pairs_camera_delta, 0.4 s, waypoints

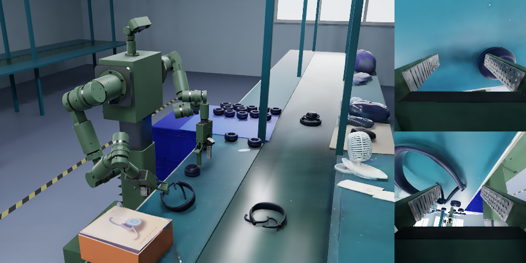R -163 253 1659, 31 42 85, -94 0 34, 80. L 35 154 1991, 0 94 34, -52 29 -80, 85. Camera 866, 0 -94 -34

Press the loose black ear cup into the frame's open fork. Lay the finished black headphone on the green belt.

R: position x=+0 y=+0 z=+0 rotation rx=+0.0 ry=+0.0 rz=+0.1 grip=-1 | L: position x=-3 y=-14 z=-8 rotation rx=-0.7 ry=+0.0 rz=+0.3
